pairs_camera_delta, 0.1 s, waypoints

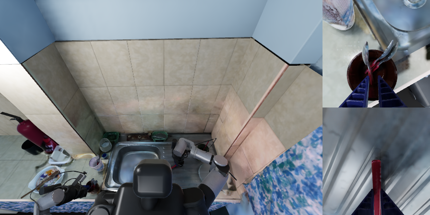R 129 483 1129, 2 71 71, 51 60 -62, 11. L -509 562 945, 27 26 93, 89 29 -34, 15. Camera 1156, -2 -70 -71

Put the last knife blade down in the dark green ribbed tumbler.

R: position x=+28 y=-71 z=-57 rotation rx=+5.9 ry=+2.9 rz=-5.8 grip=-11 | L: position x=-11 y=-28 z=-57 rotation rx=+0.0 ry=-0.2 rz=-0.1 grip=-1
